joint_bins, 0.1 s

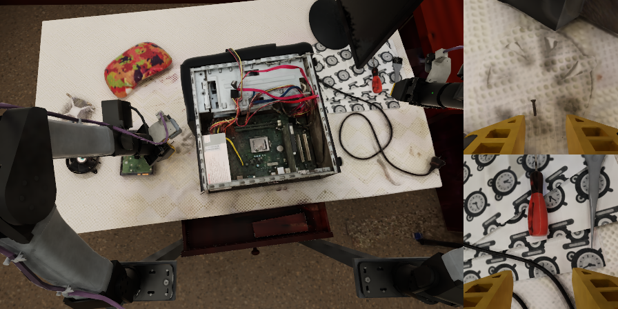R joints -19 128 76 -9 -17 -6, 483 -425 97, 54 12 -83, -9 -97 -20, 39. L joints 5 124 50 -2 27 56, 350 266 30, 25 -43 -87, -82 -57 5, 26. Camera 150 78 706, 24 -1 -97, -1 -100 0

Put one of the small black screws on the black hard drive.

128 128 128 128 128 128 111 127 131 129 130 128 128 67
